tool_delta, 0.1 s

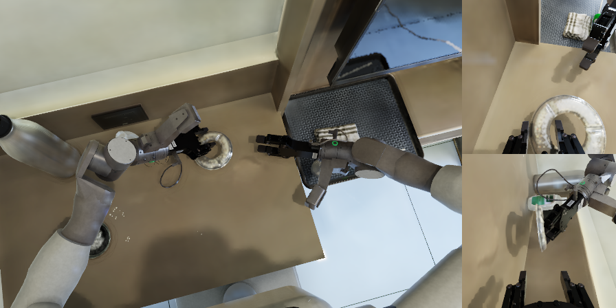R 78 872 258, -97 17 18, -14 -98 15, 47. L -62 882 278, 69 64 34, 45 -1 -89, 35. Camera 1022, 0 97 26, 100 0 0

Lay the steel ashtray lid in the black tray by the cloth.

R500497504493499495501 L518493513494497506465
